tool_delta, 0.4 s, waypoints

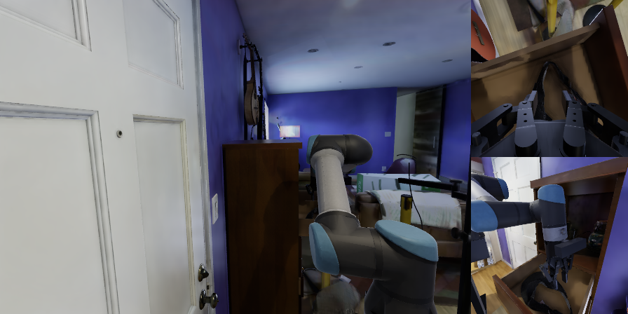R 492 451 1382, 6 99 15, 88 2 -48, 36. Camera 478, 0 12 99, 100 3 0

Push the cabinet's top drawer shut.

R487569462511546444499
